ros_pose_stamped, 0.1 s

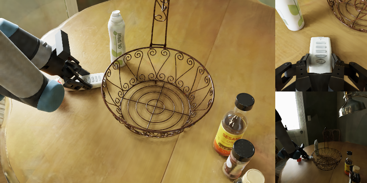R 470 295 26, 60 -23 -77, -35 -94 0, 45. Camera 260 -290 675, 37 53 -76, 82 -57 0
pose: {position: {x: 0.4695, y: 0.2954, z: 0.0263}, orientation: {x: 0.925, y: -0.168, z: 0.335, w: 0.062}}
gripper: {position: 0.0455}

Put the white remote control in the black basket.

pose: {position: {x: 0.4769, y: 0.2956, z: 0.0448}, orientation: {x: 0.926, y: -0.161, z: 0.335, w: 0.060}}
gripper: {position: 0.0053}
